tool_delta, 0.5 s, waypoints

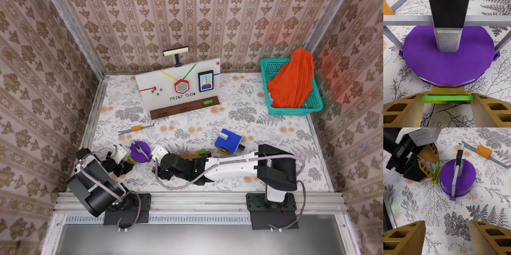R -156 825 301, -69 59 41, 52 1 85, 43. L -316 915 352, 48 70 52, 73 0 -68, 45. Camera 949, -2 87 49, 100 3 0

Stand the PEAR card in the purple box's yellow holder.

R500500500500500500501 L495507504500499500489
